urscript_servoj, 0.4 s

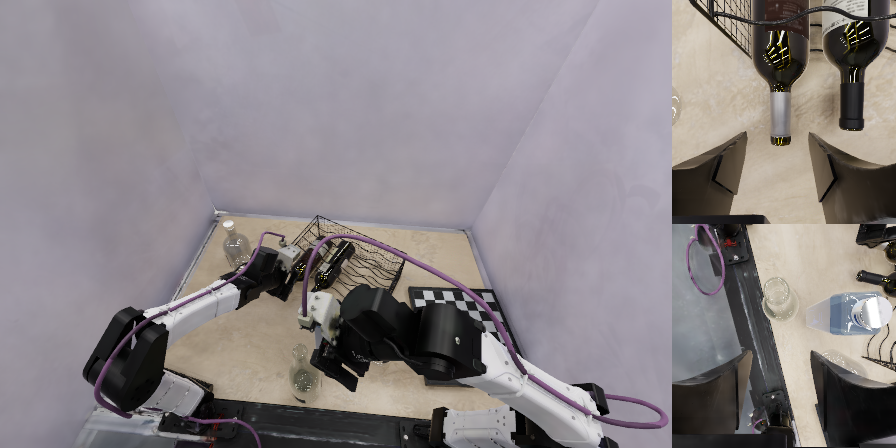R joints 72 74 96 -69 -2 -3, 82 -25 330, 15 66 -73, 97 -23 -1, 63. L joints -23 85 52 -12 -2 5, 357 164 107, 65 -24 -72, -43 -90 -8, 64. Camera -94 -27 873, 70 3 -72, 8 -100 3
servoj([1.2604, 1.2852, 1.6786, -1.2031, -0.0337, -0.0503]) # right
rq_move(71) # right
servoj([-0.3967, 1.4904, 0.9034, -0.2028, -0.0323, 0.0926]) # left
rq_move(69) # left

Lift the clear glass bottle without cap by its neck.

servoj([1.3196, 1.3015, 1.6031, -1.0912, 0.0389, 0.0071]) # right
rq_move(69) # right
